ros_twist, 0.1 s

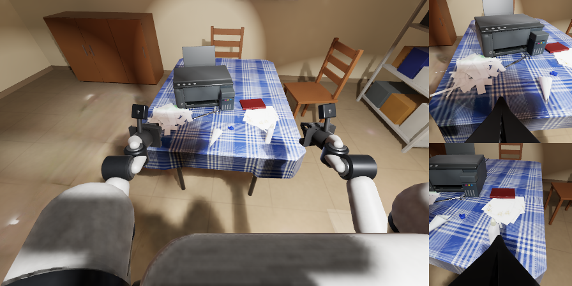R 565 -269 224, 95 17 -25, 18 -98 1, 0. L 563 266 221, 95 -17 -25, -17 -98 0, 0. Base. Camera 65 58 633, 70 0 -71, 0 -100 0

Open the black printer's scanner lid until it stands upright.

right_twist: {linear: {x: 0.000, y: 0.000, z: 0.000}, angular: {x: 0.00, y: 0.00, z: 0.00}}
right_gripper: {position: 0.000}
left_twist: {linear: {x: 0.000, y: 0.000, z: 0.000}, angular: {x: 0.00, y: 0.00, z: 0.00}}
left_gripper: {position: 0.000}
cmd_vel: {linear: {x: 0.046, y: -0.025}, angular: {z: 0.03}}
